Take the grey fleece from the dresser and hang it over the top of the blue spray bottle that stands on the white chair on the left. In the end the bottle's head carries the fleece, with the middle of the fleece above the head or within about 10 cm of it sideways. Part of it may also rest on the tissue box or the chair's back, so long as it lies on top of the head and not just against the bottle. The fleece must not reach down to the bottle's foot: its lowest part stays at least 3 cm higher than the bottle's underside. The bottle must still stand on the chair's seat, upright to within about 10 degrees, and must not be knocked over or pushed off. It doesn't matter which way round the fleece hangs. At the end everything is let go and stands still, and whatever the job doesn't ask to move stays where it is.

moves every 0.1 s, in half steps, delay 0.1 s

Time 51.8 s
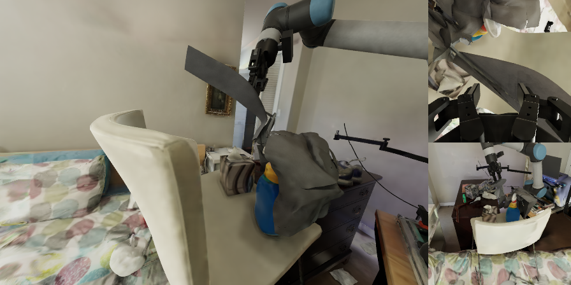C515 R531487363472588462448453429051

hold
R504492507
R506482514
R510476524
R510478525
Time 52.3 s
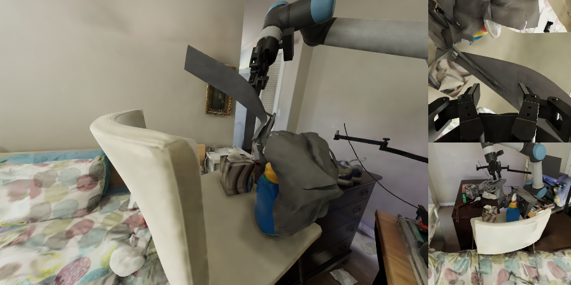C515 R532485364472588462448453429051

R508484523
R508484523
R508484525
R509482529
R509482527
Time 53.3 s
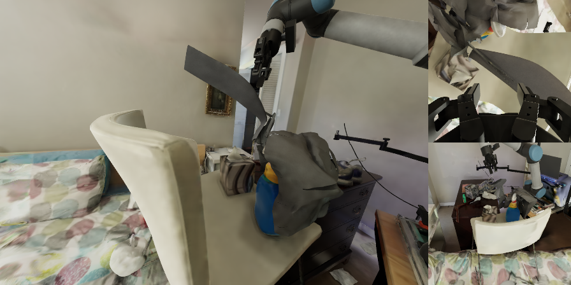C515 R536476372472588461448453429051

R517494515
R517494513
R513496512
R514496510
R512496509
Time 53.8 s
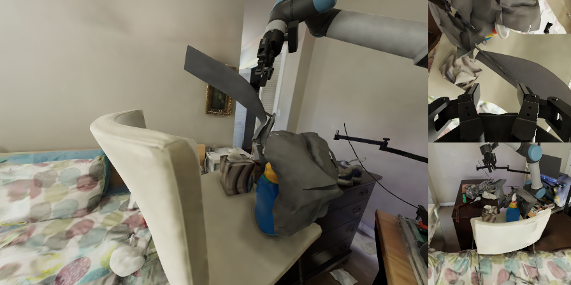C515 R539475374473588461448453429051

R514494510
R512496509
R512496509
R511496507
R511496507
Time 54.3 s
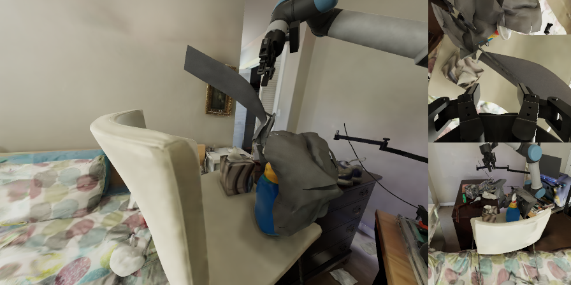C515 R541475376473588461448453429051

R511496507
R511496507
R509496506
R509496506
R509496506
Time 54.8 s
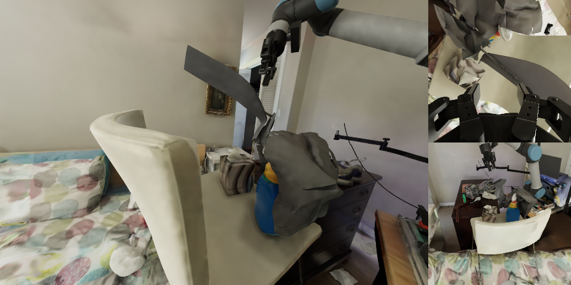C515 R543474376473588461448453429051

R509496506
R509496506
R509496506
R509496506
R509496506
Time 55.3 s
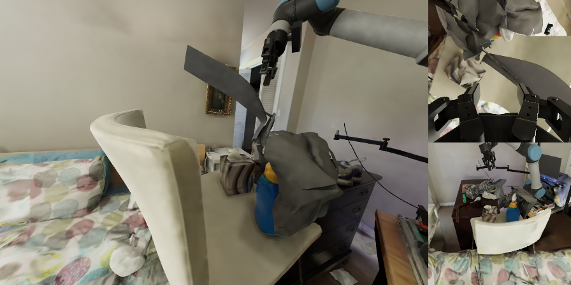C515 R544474377473588461448453429051

R509496506
R507496506
R505496505
R505498505
R503500505
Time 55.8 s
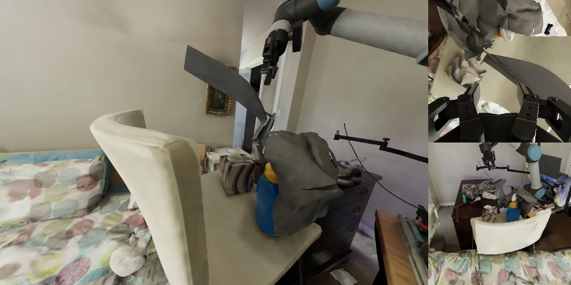C515 R544473377473588461448453429051

R503500505
hold
hold
hold
hold
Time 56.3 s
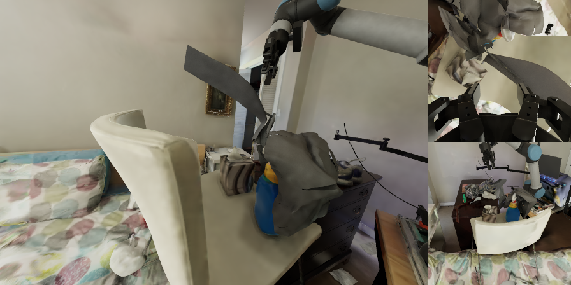C515 R545473378472588462448453429051

hold
hold
hold
hold
hold
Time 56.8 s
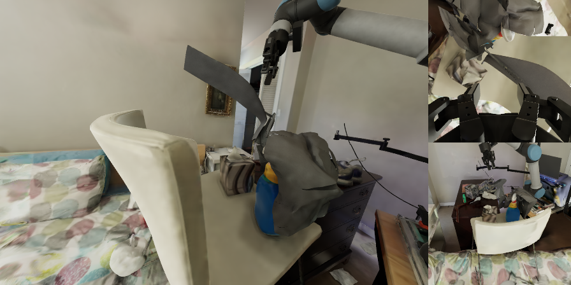C515 R545473378472588462448453429051

hold
hold
hold
hold
hold
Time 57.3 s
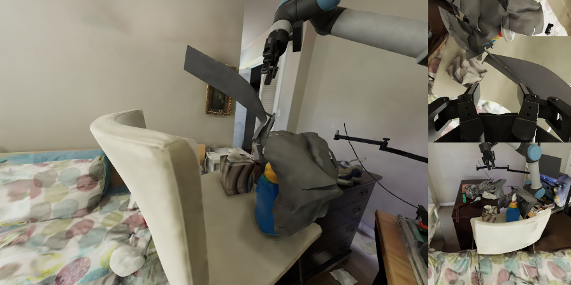C515 R545473378472588462448453429051

hold
hold
hold
hold
hold
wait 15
done
